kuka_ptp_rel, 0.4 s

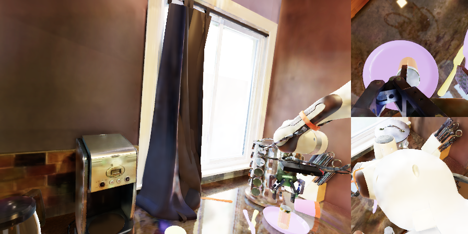R joints -15 -10 -12 -148 1 134 16, 372 -182 148, -6 8 -100, 69 72 2, 69. Camera 50 619 538, 84 -54 -10, -54 -84 8

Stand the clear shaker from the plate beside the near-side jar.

PTP_REL {A1 -0.67, A2 0.59, A3 -1.04, A4 0.08, A5 -0.68, A6 2.52, A7 -0.60}
GRIP(68.1)
